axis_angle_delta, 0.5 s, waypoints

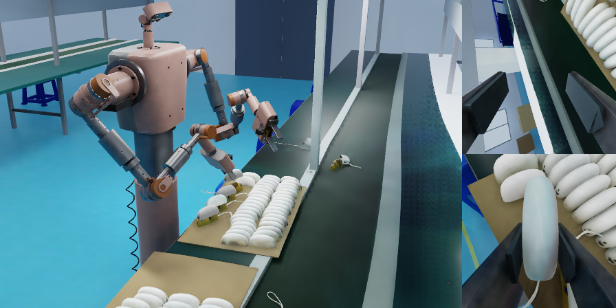R 286 129 83, 31 51 -80, 86 -50 1, 26. L 502 50 280, 61 -65 -45, -33 31 -89, 58. Camera 943 -1677 883, -32 88 -34, 94 34 0

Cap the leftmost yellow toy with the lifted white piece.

right position: 0.3 -0.1 -1.0; rotation: -0.56 0.60 -0.57 0.8; gripper: 0.0
left position: -0.2 -0.2 -0.3; rotation: 0.84 0.45 -0.31 0.7; gripper: 5.8
